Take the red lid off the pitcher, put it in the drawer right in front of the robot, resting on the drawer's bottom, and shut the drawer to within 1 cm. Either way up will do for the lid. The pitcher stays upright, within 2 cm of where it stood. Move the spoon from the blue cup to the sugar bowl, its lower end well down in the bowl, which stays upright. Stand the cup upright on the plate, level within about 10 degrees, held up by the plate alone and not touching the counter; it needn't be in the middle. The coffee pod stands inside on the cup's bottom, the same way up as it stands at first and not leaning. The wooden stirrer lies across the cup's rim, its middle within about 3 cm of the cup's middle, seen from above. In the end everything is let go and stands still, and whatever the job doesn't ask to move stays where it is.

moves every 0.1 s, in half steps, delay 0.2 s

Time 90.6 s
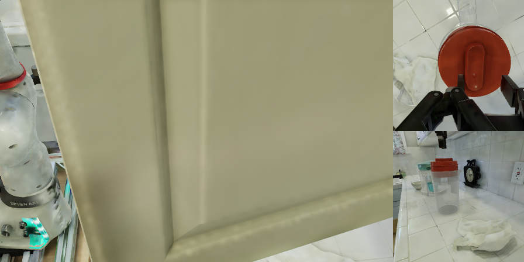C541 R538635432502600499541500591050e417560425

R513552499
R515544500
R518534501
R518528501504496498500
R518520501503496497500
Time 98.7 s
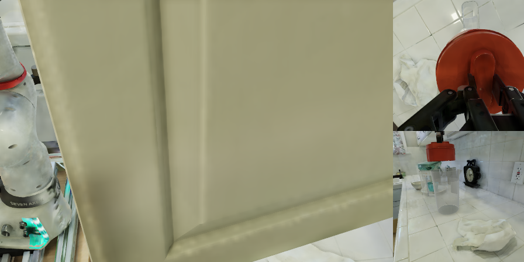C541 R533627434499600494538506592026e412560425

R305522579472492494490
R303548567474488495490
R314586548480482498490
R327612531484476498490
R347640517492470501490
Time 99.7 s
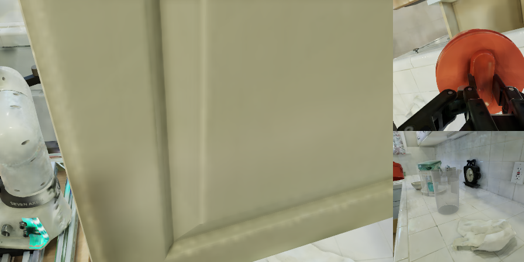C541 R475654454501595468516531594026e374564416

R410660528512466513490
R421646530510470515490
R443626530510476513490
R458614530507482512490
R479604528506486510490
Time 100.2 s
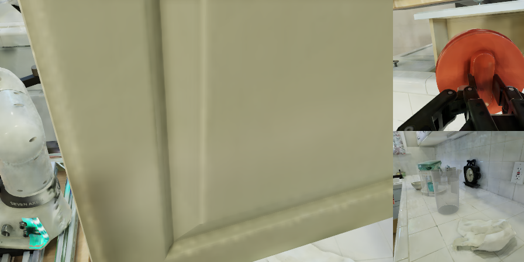C541 R458685456500595469496531595026e374564415

R491600525506492509490
R498598522505496507490
R504596516
R506594510
R506590509
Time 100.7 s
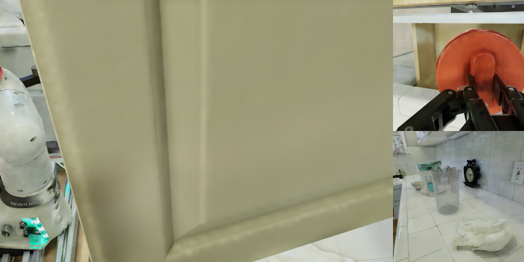C541 R457701458498595470491530595026e387561422

R504588509
R502588510
R500586511504498500490
R500584511507498501490
R499578513512500502490
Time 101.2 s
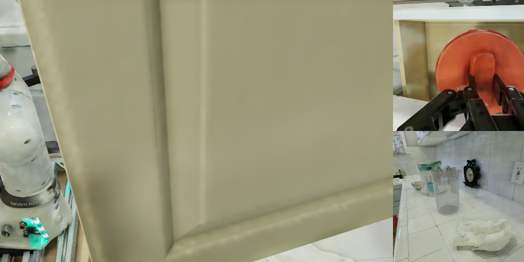C541 R458714458499595469490530595026e401559431

R499572513514500503490
R500568515518500501490
R502566514522500502490
R503564512525502503490
R502562510525502503490
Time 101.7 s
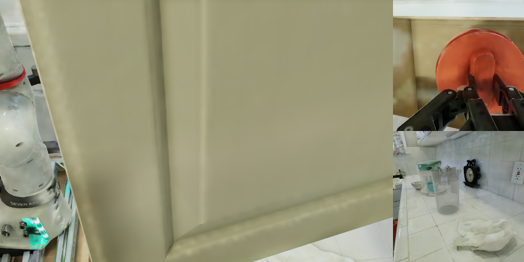C541 R458726458500597475489525596026e418562436

R502556510523502504490
R501548513523502504490
R499542513521502504490
R499536513520502502490
R497528514514502503490
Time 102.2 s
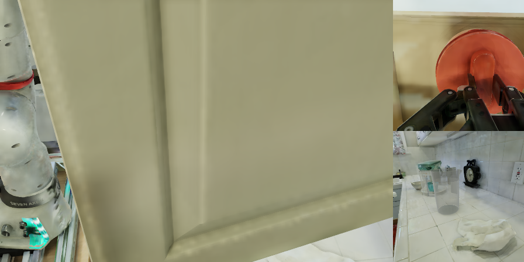C541 R459734457500599488489512599026e433566436

R495518515510502504490
R495512519508500503490
R495506519507500501490
R494504517507500501490
R493502516505500502490
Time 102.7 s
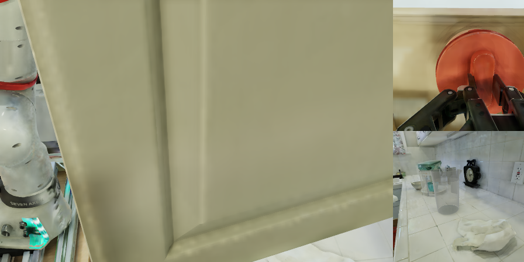C541 R459737457499600492490508599026e439569436

R495502513
R497502508
R500502504
hold
hold
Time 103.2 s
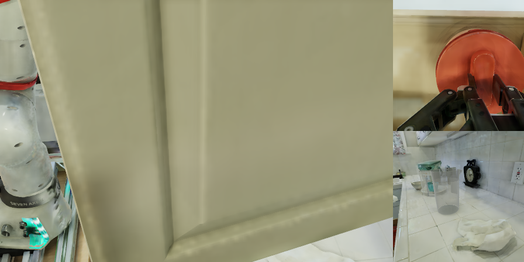C541 R458737459499600494490506599026e440569437

hold
hold
hold
hold
hold
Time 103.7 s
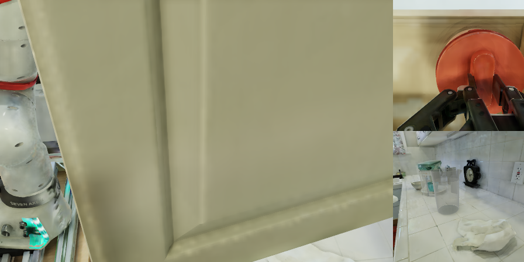C541 R458737459498600494490506599026e440570437

hold
R499498498500500500516
R499498498500500500516
R499498498500500500516
R497498499500500500509
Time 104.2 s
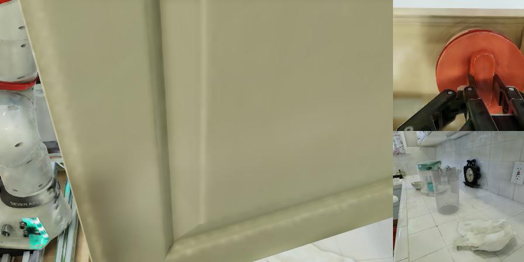C541 R459737459498600494490506599033e440570437

hold
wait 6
R499488498496500502500
R499478498494500502500
R500470496490500502500
R500462489486498502500
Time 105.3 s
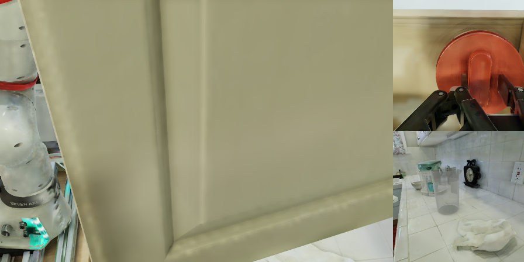C541 R458737460496600494490506599042e438569437

R494452491481498501500
R491444493477498501500
R488438496475498502500
R488434496475498502500
R478416505467500505460
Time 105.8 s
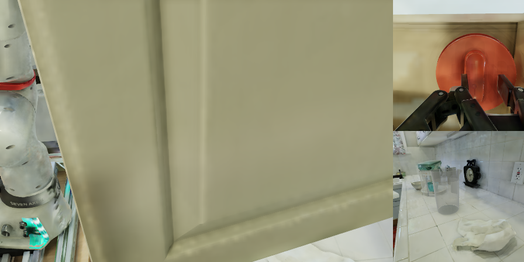C541 R456730461492598483491516598042e426564437

R469400513459500506460
R446402520459500506462
R430408524463500504472
R409436515471500503481
R398460505478502500491
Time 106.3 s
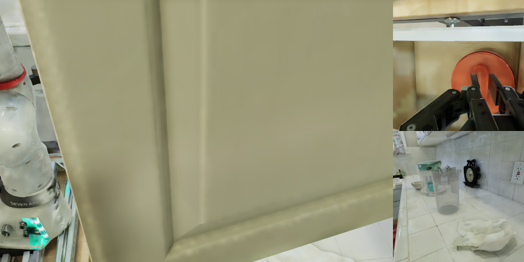C541 R448718462485592464490535593009e410560438

R403488496484504498500
R410508487486504497500
R436528485490504496500
R457544489492504497500
R476560499496504495500
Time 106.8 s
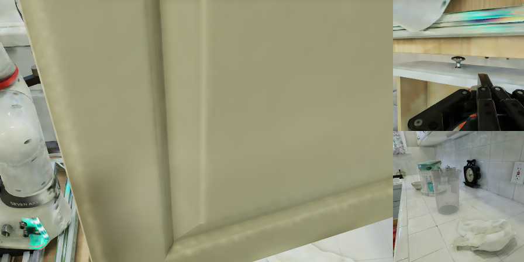C541 R430717460483587454489544589000e403560439

R486572503
R490568508
R489560511
R492542516
R499526520
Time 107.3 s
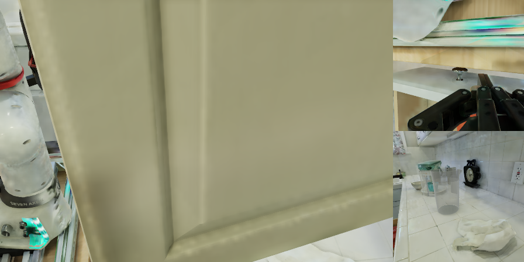C541 R426727457485587453489546588000e412562443

R530514527501500491500
R558510532500494483500
R585508534498490475500
R597508536499488470500
R606510539497486467500
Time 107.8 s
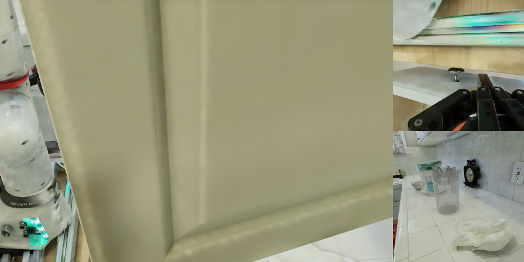C541 R432729458492587452489547588000e420563445

R617508543498486464500
R618510547499482460500
R619512549499480455500
R617514549499476449500
R617516549499474444500
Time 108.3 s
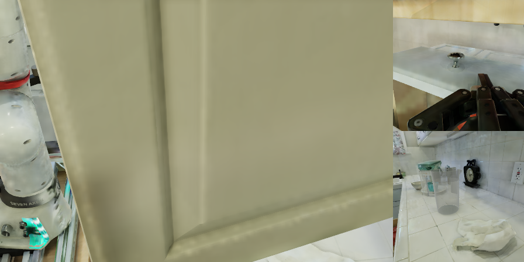C541 R447729460513587452488549586000e424565446

R610516548502474445500
R604516548503474449500
R592514547502480458500
R585512543504484466500
R580512543503488471500
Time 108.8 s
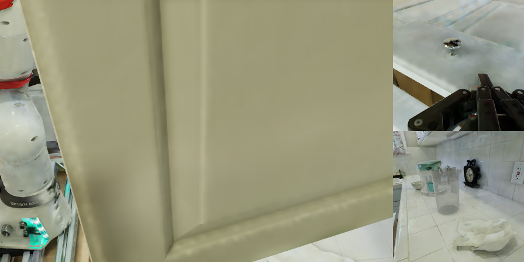C541 R463731463545577456489554584000e430569452

R577512540503488475500
R574512539504488477500
R570512539504490477500
R556510536503492481500
R543508532503494486500
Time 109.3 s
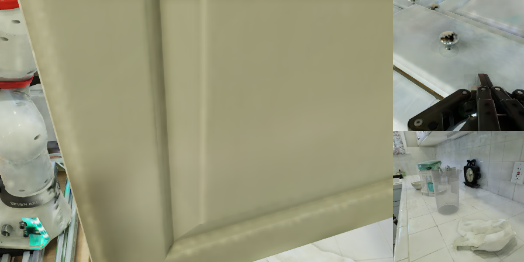C541 R472732465555572459490555583000e434572455

R532508532504496490500
R529506529504496490500
R528504527504496490500
R528504527504496490500
R525504524503496492500
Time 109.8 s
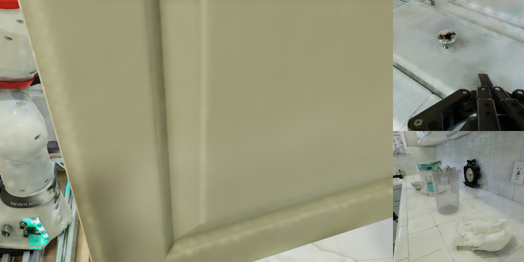C541 R473732466557571459490555583000e435573456

R518504518502498495500
R510502509
hold
hold
R498498496
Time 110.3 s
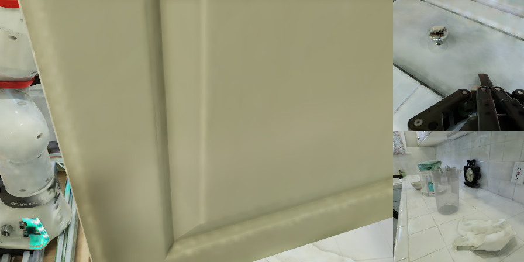C541 R477733470560570461491554583000e436574458

R498498496
R498498496
R498498496
R498498496
R498498496
R498498496
R498498496
R480484504
R461472510
R440448516502502504540
R419426518502506510540
R413404514502508516540
R416392511506508521540
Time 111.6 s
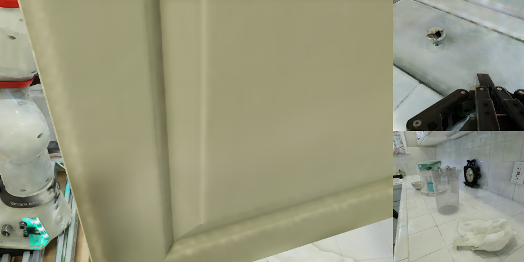C541 R471729473558571459493554584017e430571455

R432406504508506520538
R447422498507502517529
R462450492505500511520
R468474491503498507511
R471490492503498507500
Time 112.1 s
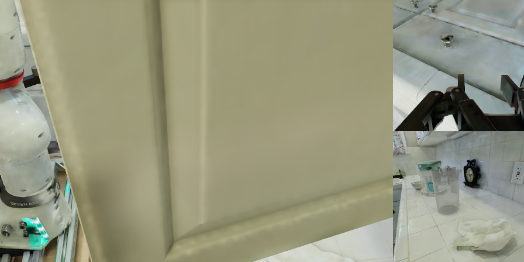C541 R464715475550576459493551586059e415563446

R472500494501498508500
R473502498501498508500
R476500499501498508500
R482498499
R488496498
